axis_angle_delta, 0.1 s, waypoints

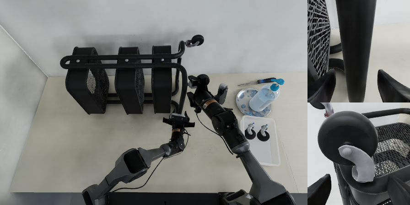R 422 -119 367, 85 37 -39, -41 -1 -91, 75. L 427 -96 84, 92 -15 -36, -17 -99 -2, 56. Camera 12 4 1034, 45 4 -89, 1 -100 -4

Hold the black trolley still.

right position: 0.7 -0.1 -0.8; rotation: -0.16 0.90 -0.39 1.2; gripper: 7.4
left position: 0.4 -0.1 -0.2; rotation: -0.09 0.62 -0.78 1.3; gripper: 5.5
